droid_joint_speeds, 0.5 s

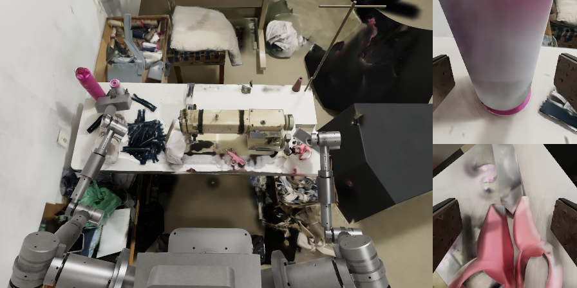R joints 115 -93 -72 -90 0 95 38, 536 -473 28, 33 -25 -91, -61 -79 0, 68. L joints 52 97 -91 -58 18 40 -42, 788 466 60, 83 13 -54, 15 -99 -1, 77. Camera 49 -46 1207, 37 1 -93, 1 -100 -1

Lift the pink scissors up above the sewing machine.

[-0.01, 0.00, 0.00, 0.00, 0.00, -0.01, 0.00, 0.12, 0.24, 0.03, 0.05, -0.55, -0.05, 0.31, 0.10, 0.00]
